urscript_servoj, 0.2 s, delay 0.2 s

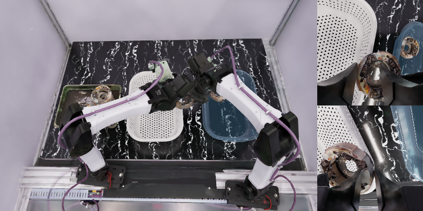R joints 38 103 94 -59 5 56, 308 -43 175, 35 15 -92, -28 -93 -26, 23. L joints -52 93 78 -39 -42 -67, 320 39 204, 80 6 -60, 32 -89 33, 40. Camera -161 -2 973, 47 10 -88, 13 -99 -4
servoj([0.6656, 1.7958, 1.6365, -1.0295, 0.0950, 0.9814]) # right
rq_move(186) # right
servoj([-0.9155, 1.6291, 1.3661, -0.6824, -0.7282, -1.1646]) # left
rq_move(135) # left

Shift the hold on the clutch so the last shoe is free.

servoj([0.6546, 1.7724, 1.6742, -0.9884, 0.0468, 0.9394]) # right
rq_move(255) # right
servoj([-0.9430, 1.5628, 1.4043, -0.8741, -0.6952, -1.1148]) # left
rq_move(134) # left
